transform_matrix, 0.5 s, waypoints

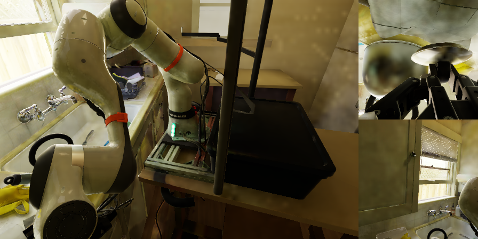R 191 573 105, 71 -26 -66, 34 94 -2, 17. Camera -247 763 600, 27 -82 -51, -95 -31 0
matrix: -0.623 0.336 0.706 0.191 0.207 0.942 -0.265 0.573 -0.754 -0.019 -0.657 0.105; gripper: 0.017

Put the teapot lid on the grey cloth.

matrix: -0.587 0.344 0.733 0.195 0.209 0.939 -0.273 0.589 -0.782 -0.008 -0.623 0.060; gripper: 0.000
